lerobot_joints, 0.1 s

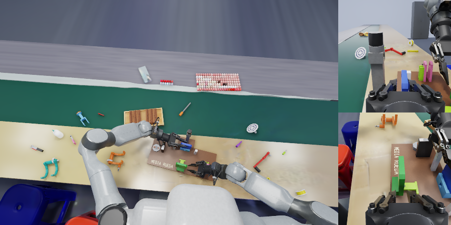R joints -17 9 -52 127 42 -17 -25, 288 -79 76, 13 70 -70, 98 -18 1, 26. L joints 159 57 -83 -76 -75 -32 44, 427 -58 100, -17 -95 -26, -99 17 1, 26. Camera 69 37 1256, 44 2 -90, 8 -100 1
{"right_j1.pos": -16.7, "right_j2.pos": 8.8, "right_j3.pos": -51.6, "right_j4.pos": 127.1, "right_j5.pos": 42.1, "right_j6.pos": -17.1, "right_j7.pos": -25.0, "right_grip.pos": 30, "left_j1.pos": 159.2, "left_j2.pos": 57.3, "left_j3.pos": -82.7, "left_j4.pos": -75.7, "left_j5.pos": -74.9, "left_j6.pos": -32.1, "left_j7.pos": 43.8, "left_grip.pos": 29}

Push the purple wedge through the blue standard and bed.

{"right_j1.pos": -16.7, "right_j2.pos": 8.8, "right_j3.pos": -51.6, "right_j4.pos": 127.1, "right_j5.pos": 42.1, "right_j6.pos": -17.1, "right_j7.pos": -25.0, "right_grip.pos": 30, "left_j1.pos": 159.4, "left_j2.pos": 57.4, "left_j3.pos": -82.7, "left_j4.pos": -75.7, "left_j5.pos": -75.2, "left_j6.pos": -31.9, "left_j7.pos": 44.3, "left_grip.pos": 31}
